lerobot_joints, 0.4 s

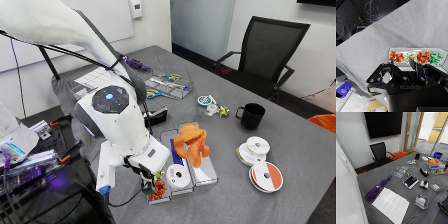R joints -32 29 -19 -125 31 155 -52, 352 -455 80, 11 -4 -99, 44 90 2, 60. Camera 262 -714 603, 41 62 -67, 81 -59 -5
{"j1.pos": -32.4, "j2.pos": 29.1, "j3.pos": -18.8, "j4.pos": -124.5, "j5.pos": 31.2, "j6.pos": 155.1, "j7.pos": -52.0, "grip.pos": 67}

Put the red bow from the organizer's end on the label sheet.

{"j1.pos": -33.3, "j2.pos": 31.4, "j3.pos": -17.3, "j4.pos": -123.6, "j5.pos": 32.8, "j6.pos": 157.9, "j7.pos": -52.8, "grip.pos": 67}
